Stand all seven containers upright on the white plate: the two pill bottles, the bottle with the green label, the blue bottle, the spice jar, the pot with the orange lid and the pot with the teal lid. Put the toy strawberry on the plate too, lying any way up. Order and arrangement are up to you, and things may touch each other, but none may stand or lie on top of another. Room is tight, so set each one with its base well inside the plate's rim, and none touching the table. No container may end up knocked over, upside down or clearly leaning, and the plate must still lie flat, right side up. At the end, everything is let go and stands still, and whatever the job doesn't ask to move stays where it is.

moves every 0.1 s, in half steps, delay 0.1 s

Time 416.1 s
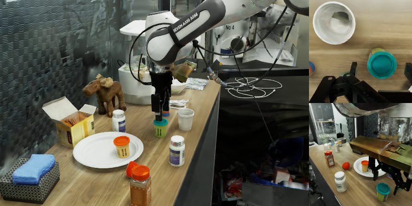C524 R506626506505600500469501405073e587514434

R492504498500498509500
R496504495500498509500
R499502497499498506500
hold
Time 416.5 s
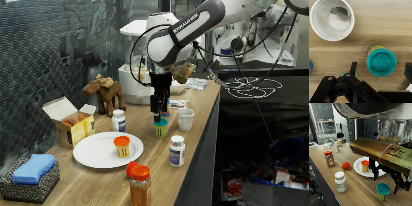C524 R504627506501600500470500405073e587514433

R505496498
R504494500
R503494499
R501496498
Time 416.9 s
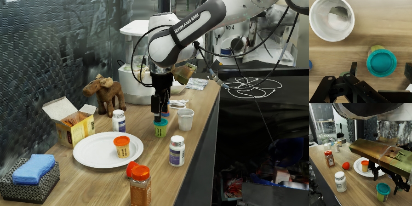C524 R505627506500600500470500405073e588513433

hold
hold
hold
hold
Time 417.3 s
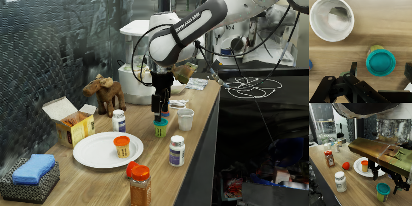C524 R505627505500600500470500405073e588513433

hold
R497516498
R491532495
R491538495
R491542500
R493532505501502498487
R492520507501502498487
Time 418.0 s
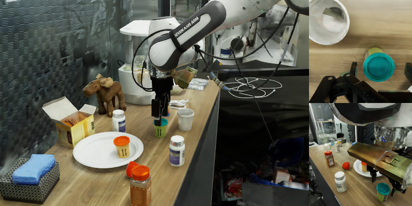C524 R505631504500600499470500405071e587514434

R492512507500502500489
R492506507
R492506507
R492506507
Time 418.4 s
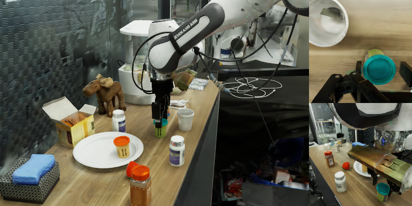C524 R505632504500600499470499405060e586514434

R493506508
R494504506
R494502506
R494500506
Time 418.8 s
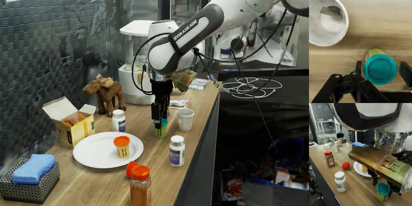C524 R504633504500600499470499405060e586514434

R495498504501502498460
R498498503501502498460
R500498500501500498460
R503500499501500498460
